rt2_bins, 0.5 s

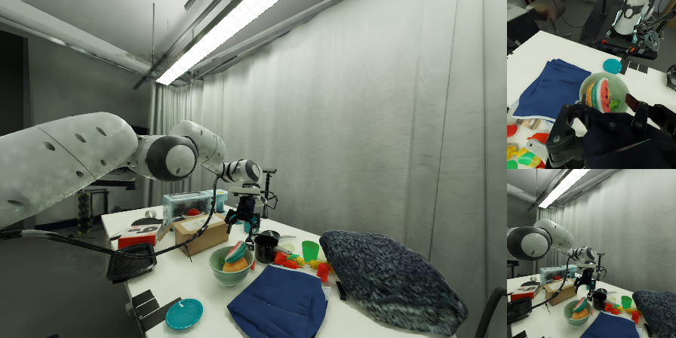R 588 62 158, -59 -30 -75, -45 89 0, 88. Camera 178 -393 449, 73 68 -4, 69 -73 3

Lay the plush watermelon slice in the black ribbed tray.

0 130 127 125 128 130 129 0
